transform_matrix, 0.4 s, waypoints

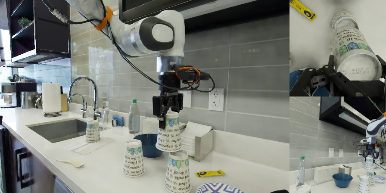R 537 -126 203, 3 1 -100, -100 1 -3, 66. Camera 83 -418 341, 75 66 -9, 66 -75 1
matrix: -0.012 -0.999 0.034 0.537 -1.000 0.012 0.012 -0.126 -0.013 -0.034 -0.999 0.203; gripper: 0.066

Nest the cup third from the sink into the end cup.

matrix: 0.006 -1.000 0.000 0.540 -1.000 -0.006 0.004 -0.153 -0.004 0.000 -1.000 0.212; gripper: 0.065
